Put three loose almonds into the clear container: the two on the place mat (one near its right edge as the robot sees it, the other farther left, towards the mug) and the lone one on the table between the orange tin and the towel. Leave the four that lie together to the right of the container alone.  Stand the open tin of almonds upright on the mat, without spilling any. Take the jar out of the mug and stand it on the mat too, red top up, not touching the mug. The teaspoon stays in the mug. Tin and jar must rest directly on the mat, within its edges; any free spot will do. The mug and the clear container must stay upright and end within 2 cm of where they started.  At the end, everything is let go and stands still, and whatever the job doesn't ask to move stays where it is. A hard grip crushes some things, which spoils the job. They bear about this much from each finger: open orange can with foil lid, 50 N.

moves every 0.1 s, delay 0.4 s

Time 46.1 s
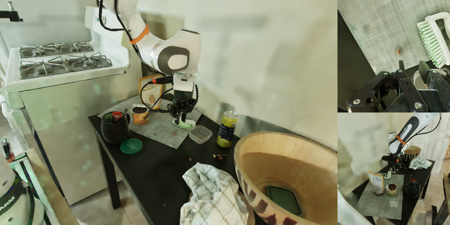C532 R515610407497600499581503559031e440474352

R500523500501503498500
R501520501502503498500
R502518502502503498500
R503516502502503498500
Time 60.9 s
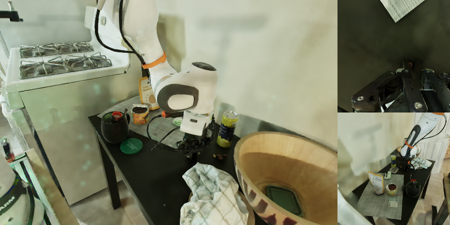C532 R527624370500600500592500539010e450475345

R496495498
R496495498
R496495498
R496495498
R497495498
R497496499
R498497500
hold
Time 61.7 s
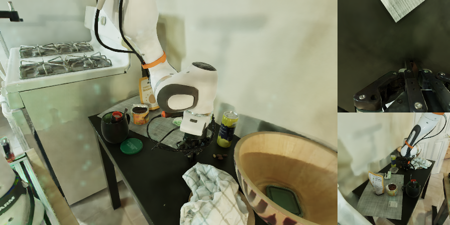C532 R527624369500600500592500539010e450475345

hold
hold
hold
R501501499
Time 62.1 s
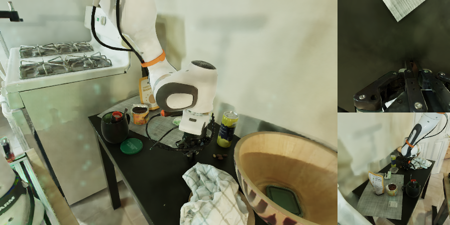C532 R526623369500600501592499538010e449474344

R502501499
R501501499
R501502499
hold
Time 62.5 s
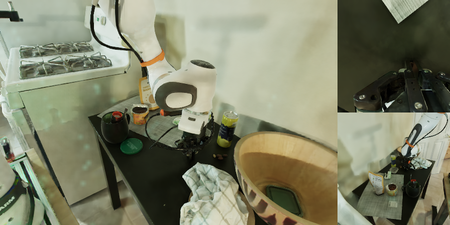C532 R526622369500600500592499539010e449474345

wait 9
R502500501
R502499501
R502499501
R502499501
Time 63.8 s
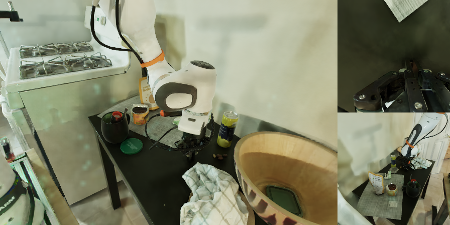C532 R526623369500600500592500539010e449474344

R503484502500499500491
R503468504
R508456520500496501491
R511446538501493501491
R513457549501492501491
R514472552501493501491
R514489549500493502491
R511499537499495502491
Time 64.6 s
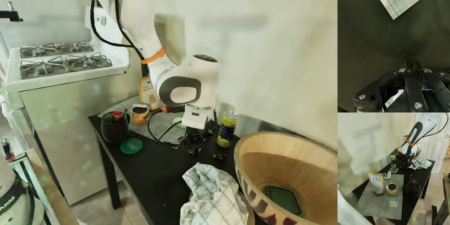C532 R529615372501600499591499542010e447472344

R513510537499494502491
R514515536499494501491
R514516537499494501491
R513515535499494502491
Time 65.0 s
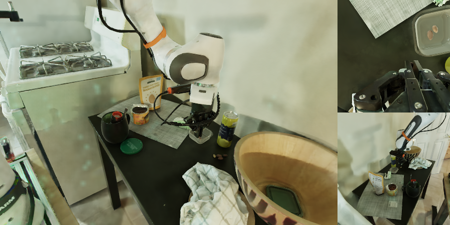C532 R533607387501600501588499548010e446473345

R510512527500495502491
R506513519500496502491
R503514513500497502491
R500515509501497502491
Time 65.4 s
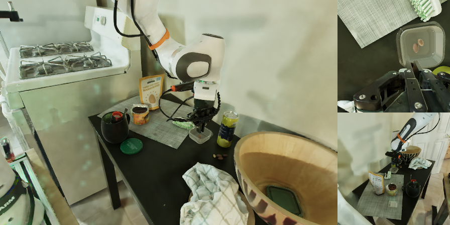C532 R537610396502600500585499552010e449478350

R499514508501497502491
R499513508502497502491
R500512508502497502491
R500512508502497502491
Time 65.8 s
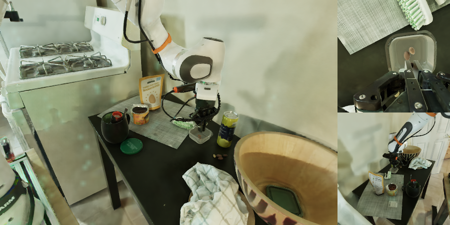C532 R539613399502600498584500554010e451482354

R501511508503497501491
R501509508503497501491
R501506508503497501491
R501504508503498501491
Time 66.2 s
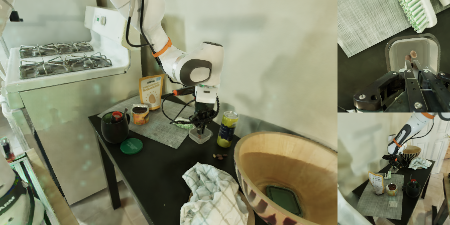C532 R539617400501600497584501555010e452484355

R500502508503498501491
R500502507503498501491
R499502507503498501491
R500502506503498501491
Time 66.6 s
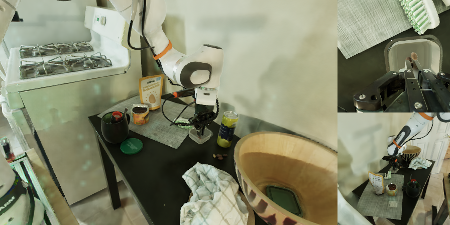C532 R539618400501600497583501555010e453485355

R500502505
R500501503
hold
hold
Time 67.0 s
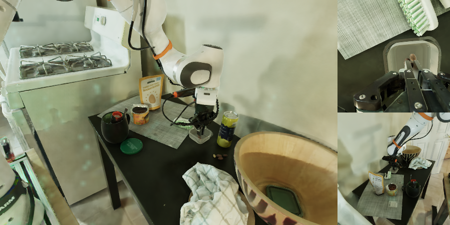C532 R539618401500600498582501557010e453485355

hold
hold
hold
hold
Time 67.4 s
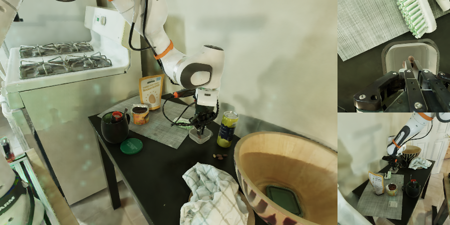C532 R539619402500600500582500557010e453486355

R500500499500500500514
R500500499500500500512
R500500499500500500511
hold
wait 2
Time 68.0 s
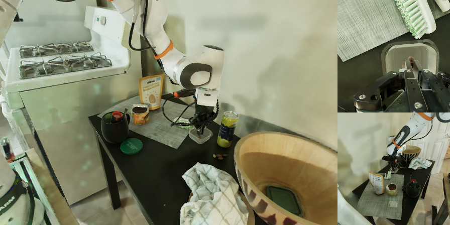C532 R539619402500600500582500557020e453486355

hold
hold
hold
hold
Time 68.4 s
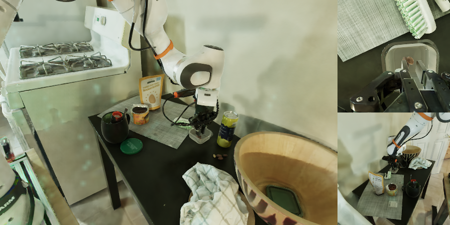C532 R539619402500600500582500557021e453485355

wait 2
R499486500
R499472500500499500500
R496451500500497501500
R492432498500496501500
R477428495501491503539
R463430492501486504539
R448447487501483505535
R439463484500481505526
R438475484500482505516
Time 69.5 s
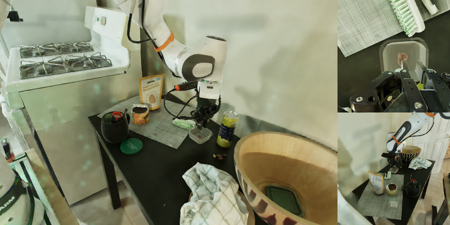C532 R540606404500600503580498560025e450480351

R437481484500482505506
R438481484500482505500
R439480484500482505500
R439479484501482504500
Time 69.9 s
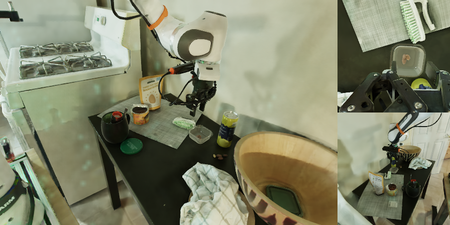C532 R529593403495600507569498572061e444470343

R439478484501482504500
R440478483501482504500
R440478483501482504500
R441478483501482504500
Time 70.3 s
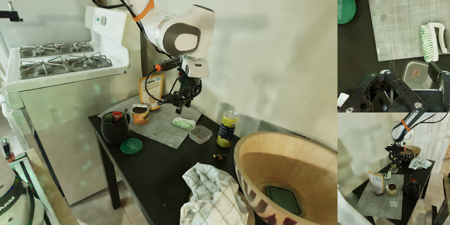C532 R514590402490599508556499583060e437464337

R442479484501482504500
R442479484502483504500
R442480484502483504500
R442480484502483504500
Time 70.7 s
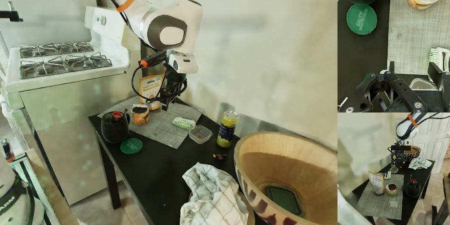C532 R500585401484598509541498591060e431459329

R441483485502484504500
R444486486502485504500
R449489487502487503500
R455491488502489503500
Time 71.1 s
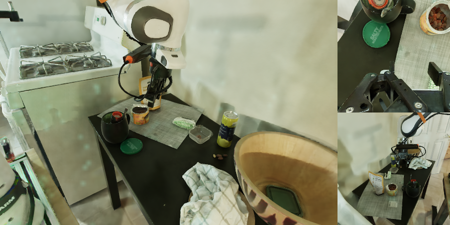C532 R486581399479597509525497597060e425456322

R467493490501493503500
R472495491501495502500
R475497492500497502500
R476498493500498502500
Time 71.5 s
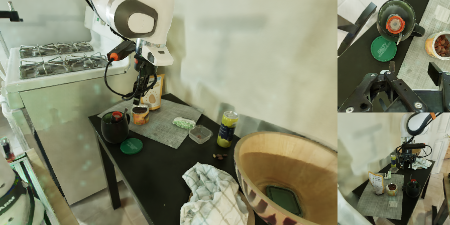C532 R473579397475597508511495599060e420454316

R477498494
R479498494500498502500
R481497495
R482497495
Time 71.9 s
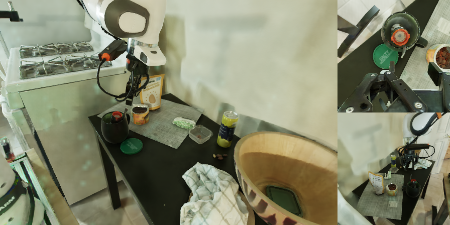C532 R468579396474596507507494600060e417454313

R482497495501499501500
R484497495
R487497496
R490497497
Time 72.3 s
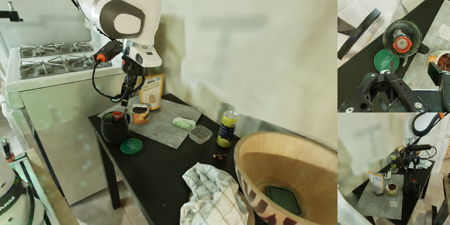C532 R464579395473596507505494600060e416454312

R492497497
R493497498
R493497498
R494497498
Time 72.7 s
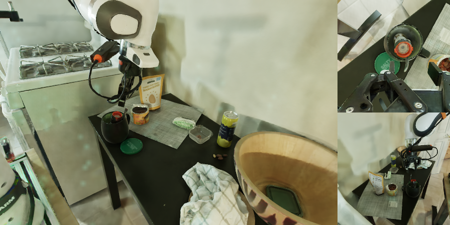C532 R462579395472596507504494600060e416453311

R495497498
R498498499
hold
hold
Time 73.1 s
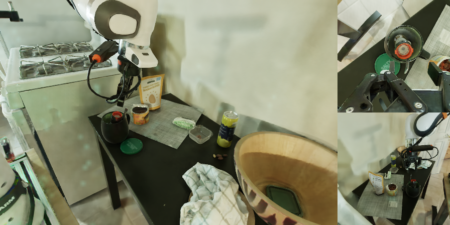C532 R461579394472596507504494600060e415453310

hold
R502501500
R501501500
hold
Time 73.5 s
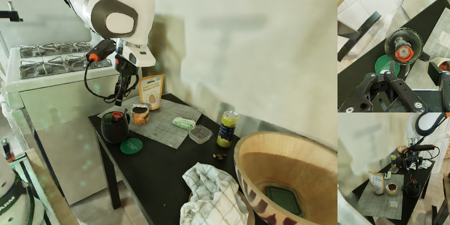C532 R460578394472596508504493600060e414453308

hold
hold
hold
hold
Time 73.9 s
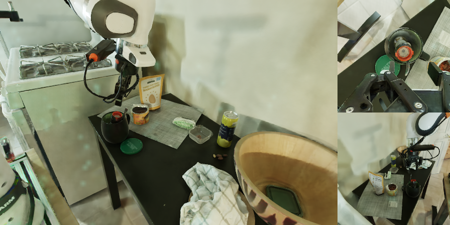C532 R460578394472596508505493600060e414453308

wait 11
R499511501501497499500
R496522502502495498500
R493530502502494498500
R490533501502494499500
R489529501502495500500
R491521501502497501500
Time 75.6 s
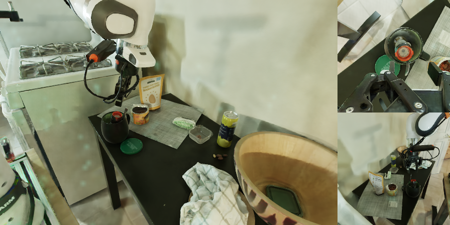C532 R460580395473596508504493600060e415453310

R492516502503498501500
R493513502503498501500
R493511502503498501500
R492511501
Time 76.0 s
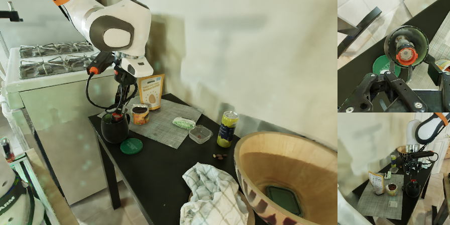C532 R458589394475597507499493600060e417454314

R492511502
R492511502
R493510502
R493507501
